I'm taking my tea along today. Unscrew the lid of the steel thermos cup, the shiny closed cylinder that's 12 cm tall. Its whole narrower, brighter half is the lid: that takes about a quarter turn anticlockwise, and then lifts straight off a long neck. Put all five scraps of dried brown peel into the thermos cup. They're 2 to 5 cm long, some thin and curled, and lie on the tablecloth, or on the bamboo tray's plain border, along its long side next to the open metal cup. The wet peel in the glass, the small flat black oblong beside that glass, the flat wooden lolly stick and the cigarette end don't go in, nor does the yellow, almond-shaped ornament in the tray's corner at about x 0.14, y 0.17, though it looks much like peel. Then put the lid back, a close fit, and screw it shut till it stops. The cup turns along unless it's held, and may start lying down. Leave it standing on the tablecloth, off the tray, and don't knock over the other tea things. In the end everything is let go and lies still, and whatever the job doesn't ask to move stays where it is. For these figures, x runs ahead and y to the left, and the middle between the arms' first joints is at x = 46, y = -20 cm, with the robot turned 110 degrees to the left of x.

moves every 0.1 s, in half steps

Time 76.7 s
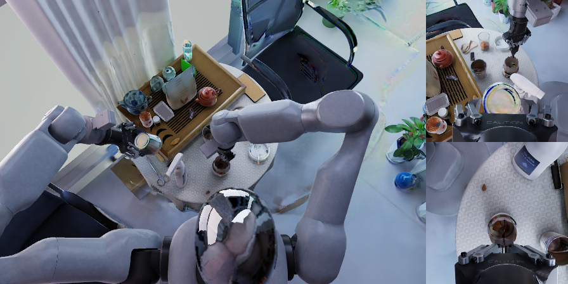C569 R511796344499600501441499580003e581664331 L451748342555582515525501403070e387650251

R498558500
R502560496
R502560498
R500568502
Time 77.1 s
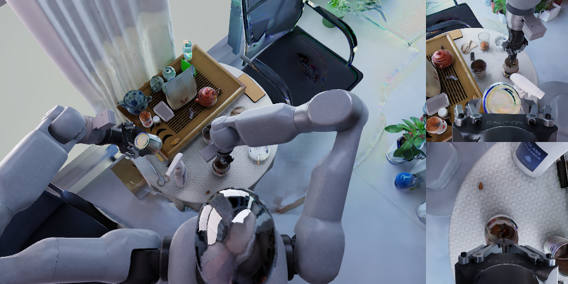C569 R511805345499600501440498580003e579670334 L451748342555582515525501403070e387650251

R502564498
R502532498498500500514
R500508502500500500513
R500500502500500500511
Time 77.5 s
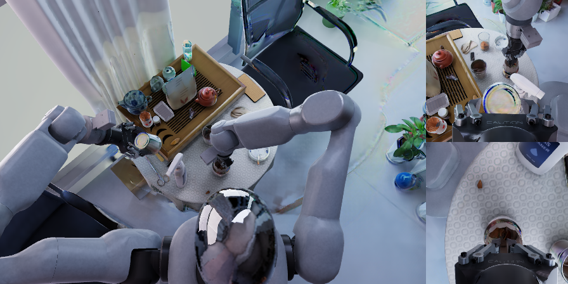C569 R511813344499600501440499580013e577676336 L451748342555582515525501403070e387650251

hold
hold
hold
hold
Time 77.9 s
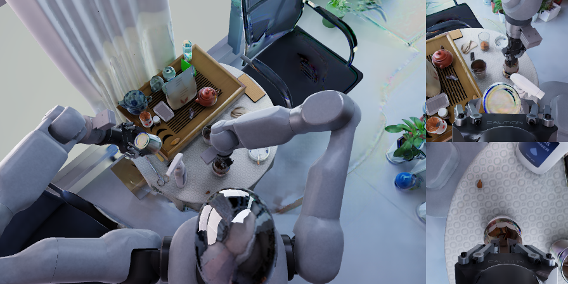C569 R511813344499600501440499580015e577675336 L451748342555582515525501403070e387650251

R500468500
R500436500
R496414504
R498414500
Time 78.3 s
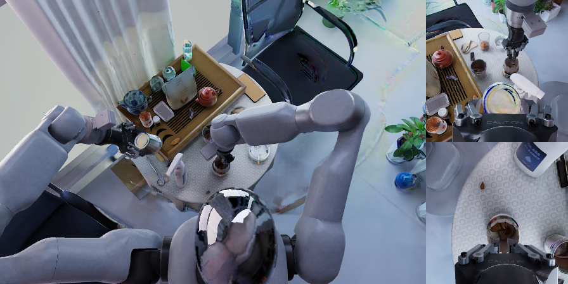C569 R511801344499600500441500581015e580668333 L451748342555582515525501403070e387650251

R494426492500496500500
R489438481498492502500
R478466457496484504511
R473488439494480506511
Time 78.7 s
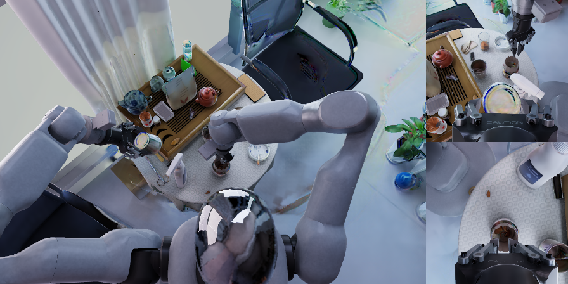C569 R508791339498600498435500576020e581661329 L451748342555582515525501403070e387650251

R471502429492478504508
R475524441492478506505
R476546449492478508500
R482558449490480508500
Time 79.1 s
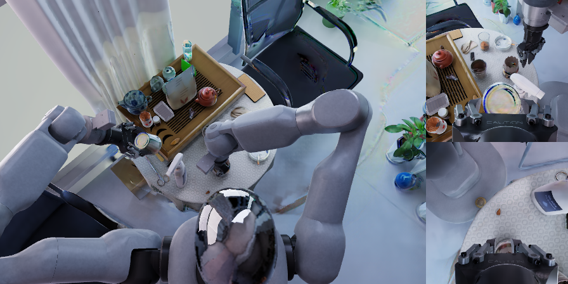C569 R503797328494599492424500565027e578665332 L451748342555582515525501403070e387650251

R484564455492484506500e495566528
R488566465494488506500e501574528
R485558471494492506500
R489542481494494504500
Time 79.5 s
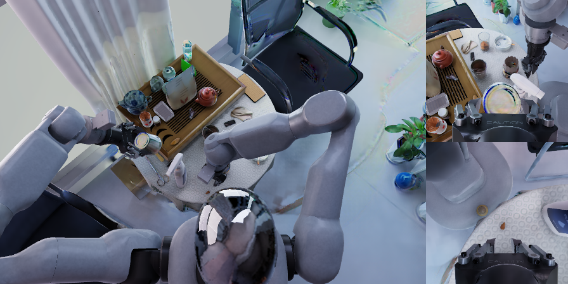C569 R500808322491599487419500558028e577677336 L451748342555582515525501403070e387650251

R495536488496496502500e503546512
R496534494e510548510
R494530490
R494522494500498502500
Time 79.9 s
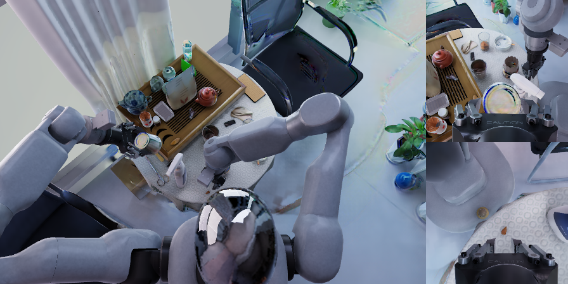C569 R499814320490599486418500557028e577684338 L451748342555582515525501403070e387650251

R496518496
R498516496e508528502
R498514496e512530503
R496512496
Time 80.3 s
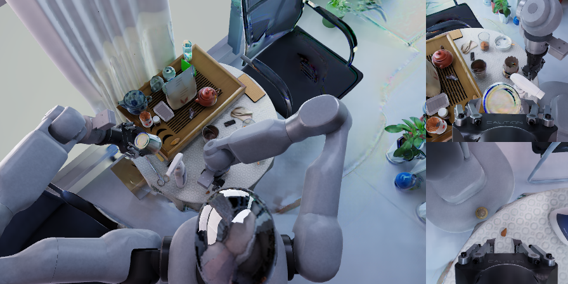C569 R499817319490599486417499556028e578689339 L451748342555582515525501403070e387650251

R498510496
R498510498
R498510498
R500506500e508516500
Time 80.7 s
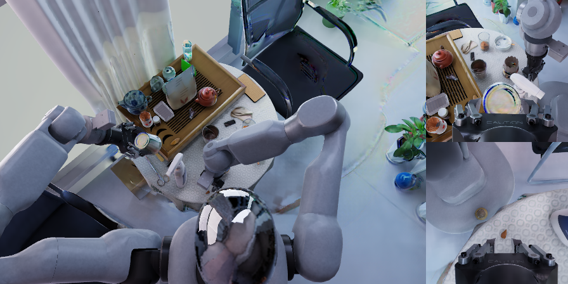C569 R499819319490599486417499556028e578690339 L451748342555582515525501403070e387650251

Re510514498
hold
hold
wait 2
R494520498498500500500
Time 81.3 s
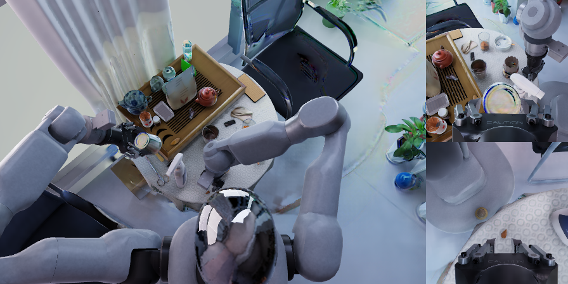C569 R498820319490599486417499556028e578693339 L451748342555582515525501403070e387650251

R490538496
R492542494
R498534494e504542500
R500522496e512536499
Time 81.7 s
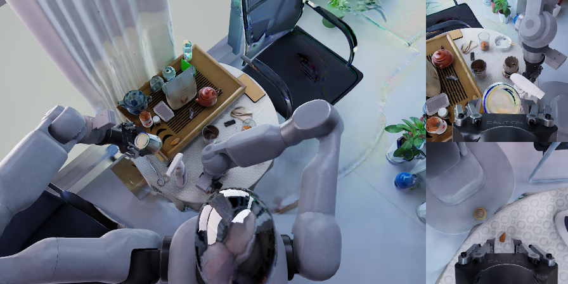C569 R497827318490598486417500556028e577699340 L451748342555582515525501403070e387650251

R498514494
R496504498500500502472
R498502500500500502472
R500500498500500500481
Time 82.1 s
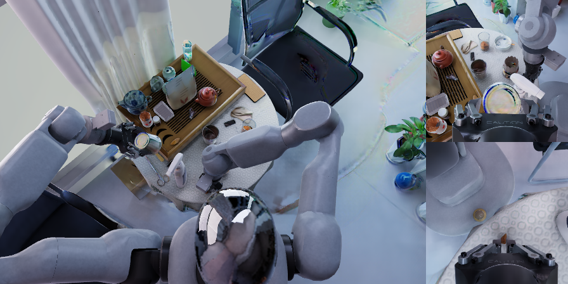C569 R497828318489598486418499557009e578701340 L451748342555582515525501403070e387650251

R500500498500498500492
R500500498500498500492
R500500498500500500492
R500482498
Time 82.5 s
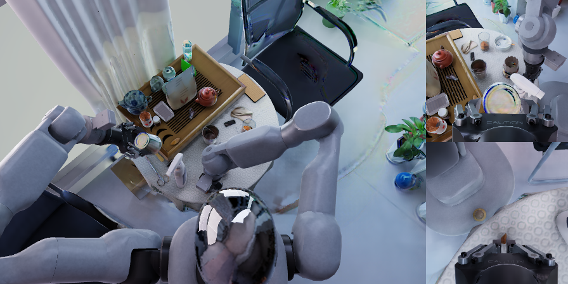C569 R497827318490598485417500556009e578700339 L451748342555582515525501403070e387650251

R500462498
R509428514502502498492
R519406527502506498492e547450486
R520394539504510498492e553444480
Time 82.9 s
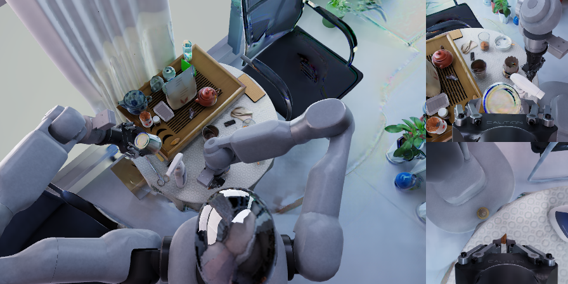C569 R500813321491599486419501559009e584692338 L451748342555582515525501403070e387650251

R520396539506510496492
R520396545506512496492
R522396551506514496492
R523414567510520492492
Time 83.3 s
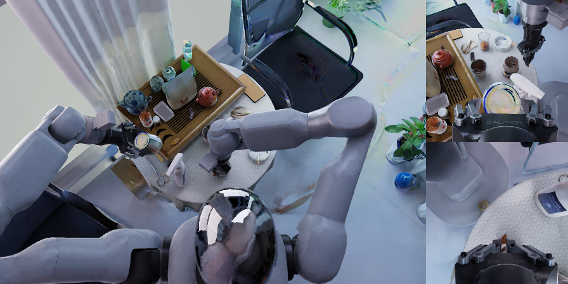C569 R505793330494599490426502567009e591680333 L451748342555582515525501403070e387650251

R524430577512526491492
R519476561510522492492
R512510541508514496492
R511526521504508498492
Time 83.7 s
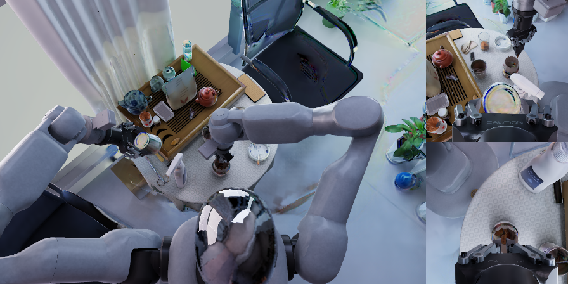C569 R508789340497600497434500575009e592676332 L451748342555582515525501403070e387650251

R511522517502506498492e484482499
R509518514502506498492e480474499
R509510516504504496492
R507510512502504498492
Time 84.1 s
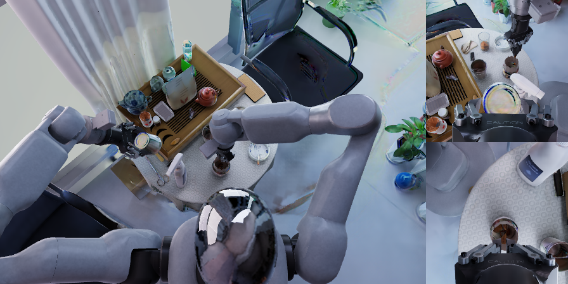C569 R510793342498600498437500578009e589673332 L451748342555582515525501403070e387650251

R504508510502504498492
R504510508e482478499
R504510508502504500492e478474497
R507506514
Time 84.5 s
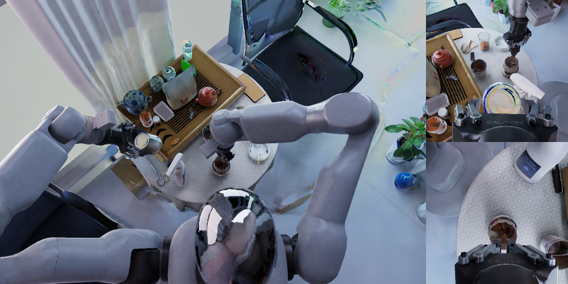C569 R510795344499600499439500579009e587671332 L451748342555582515525501403070e387650251

R506504508
hold
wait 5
R500530500
R500560500
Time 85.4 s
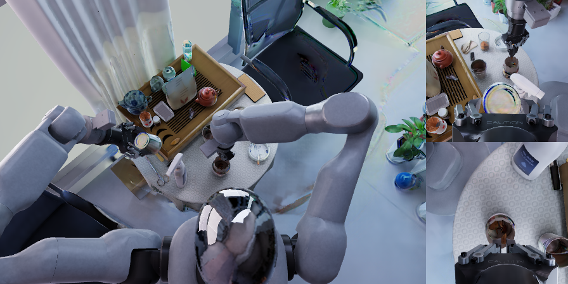C569 R511798345498600501439498580009e586672333 L451748342555582515525501403070e387650251

R504560492
R504558494
R500566500e473532517
R502562496e473528515
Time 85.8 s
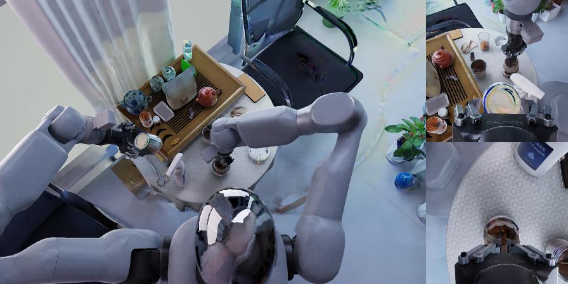C569 R511811344498600500439499580009e583679336 L451748342555582515525501403070e387650251

R504532498498502498514
R502510498498502498507
R500500498500500500505
hold
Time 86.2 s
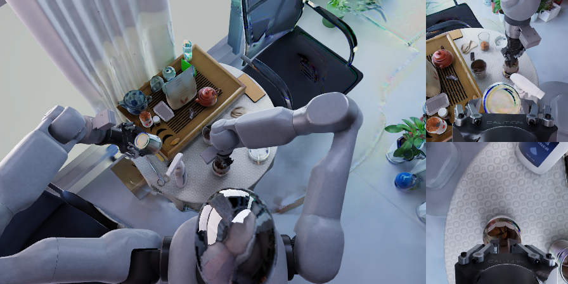C569 R511813345499600500440499580016e581680336 L451748342555582515525501403070e387650251

hold
hold
R500468498
R500434500
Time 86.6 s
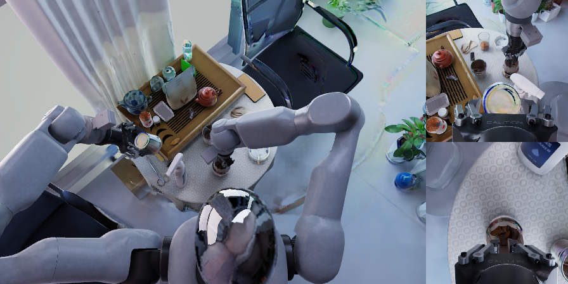C569 R511810344499600499440500580016e582678335 L451748342555582515525501403070e387650251

R496414504
R498414502
R498426496502506500506
R496438492504512502506
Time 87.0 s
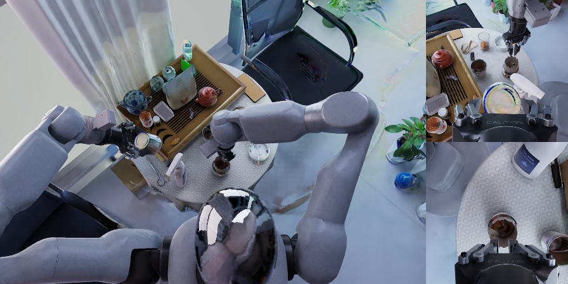C569 R511794344499600500443499582018e585667331 L451748342555582515525501403070e387650251

R499456478506524502520e513460479
R499466472508534504517e481424467
R503474476510534504528
R509476488512534505520
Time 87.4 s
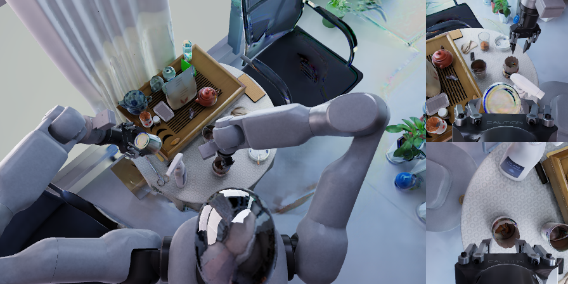C569 R510788340496600506464493593045e584656325 L451748342555582515525501403070e387650251

R506480492510534508529e484440465
R506482498510534510520e495456470
R506486506507534512529
R504490508507532516520
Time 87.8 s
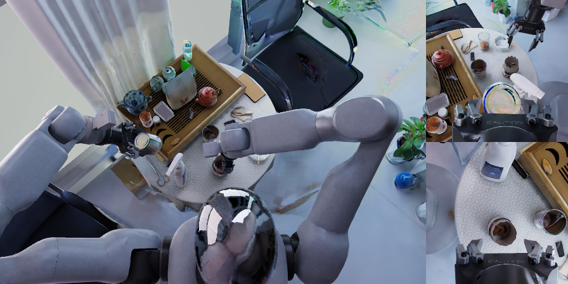C569 R511784341489598515490484598078e585649320 L451748342555582515525501403070e387650251

R502496510507530520525e537498484
R502502506505528524516e529492481
R511506513505528524512
R514510511505526526506
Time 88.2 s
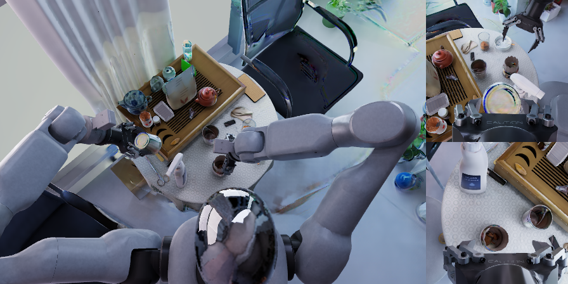C569 R511784345476594523514480597099e595650317 L451748342555582515525501403070e387650251

R514520503503524530500e561528487
R516526497503522532500e565536485
R524532493503518532500
R525536487500516534500
